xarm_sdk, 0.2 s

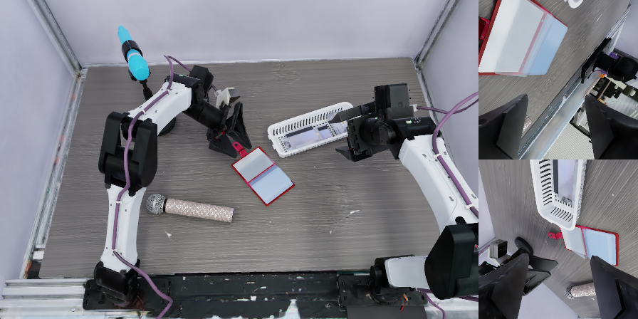R 335 -215 181, 57 19 -80, -76 -27 -60, 62. L 355 26 98, -20 -77 -61, -6 -61 79, 63. Camera -166 14 960, 49 2 -87, -1 -100 -2
right.set_servo_cartesian([335.5, -215.4, 181.3, -143.4, -0.4, -71.0])
right.set_gripper_position(587)
left.set_servo_cartesian([354.9, 26.2, 98.4, 127.6, 4.5, -11.4])
left.set_gripper_position(588)

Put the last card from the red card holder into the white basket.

right.set_servo_cartesian([321.0, -219.4, 168.1, -145.9, 0.1, -71.0])
right.set_gripper_position(599)
left.set_servo_cartesian([353.7, 30.1, 122.6, 127.0, 1.6, -12.0])
left.set_gripper_position(594)
